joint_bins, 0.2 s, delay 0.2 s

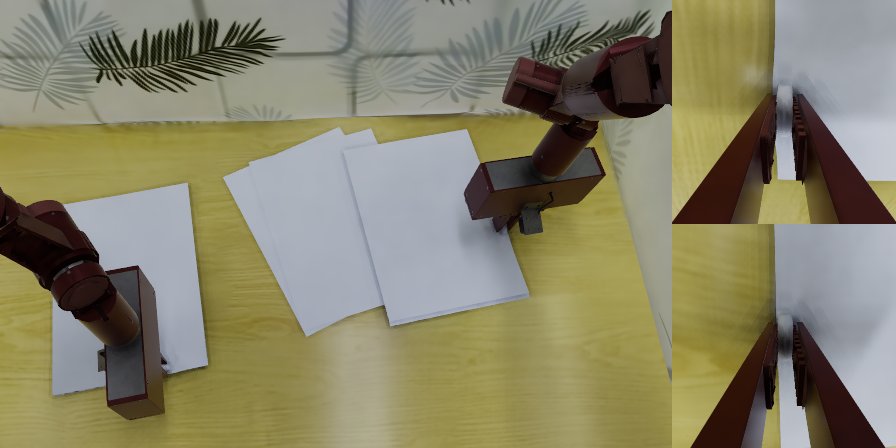R joints -135 -102 -95 101 -149 -35 -31, 507 -287 21, 4 9 -99, -18 98 8, 9. L joints 151 -92 -101 -111 48 -12 26, 302 216 19, 0 0 -100, 99 16 0, 8. Camera 62 -17 893, 46 -2 -89, -4 -100 0

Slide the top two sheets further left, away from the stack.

128 128 126 129 131 129 126 0 128 129 129 127 128 128 128 0
